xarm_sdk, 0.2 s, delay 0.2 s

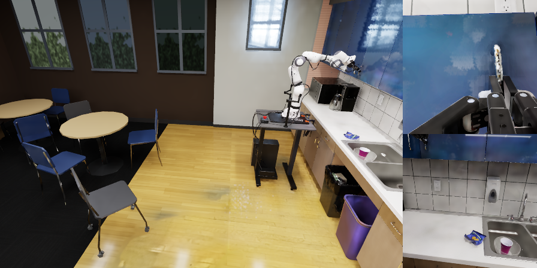R 603 -11 666, 83 0 -56, 0 100 1, 8. Camera -818 -2785 1165, -12 88 -45, 99 13 0
arm.set_servo_cartesian([602.7, -11.0, 666.4, 179.2, 56.2, 179.2])
arm.set_gripper_position(77)

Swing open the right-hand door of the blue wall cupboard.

arm.set_servo_cartesian([577.7, -15.6, 668.3, 180.0, 56.6, 181.8])
arm.set_gripper_position(2)
